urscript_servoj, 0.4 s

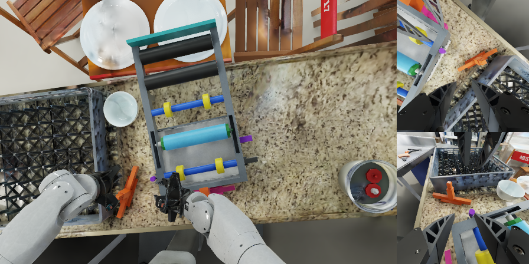R joints -124 68 110 -134 101 -18 10, 287 33 151, 11 75 -65, 99 -9 6, 41. L joints 107 67 -110 -118 -52 -13 -57, 322 167 197, -3 -3 -100, -69 72 0, 42. Camera 476 -204 1101, 0 12 -99, 1 -99 -12
servoj([-2.1617, 1.1851, 1.9141, -2.3375, 1.7618, -0.3064, 0.1679]) # right
rq_move(138) # right
servoj([1.8599, 1.1610, -1.9181, -2.0531, -0.9120, -0.2212, -0.9914]) # left
rq_move(135) # left

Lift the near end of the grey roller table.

servoj([-1.9687, 1.1951, 1.6955, -2.1976, 1.5548, -0.1919, 0.5717]) # right
rq_move(136) # right
servoj([1.9361, 1.3102, -2.1997, -2.1685, -0.9041, -0.2395, -0.8682]) # left
rq_move(136) # left
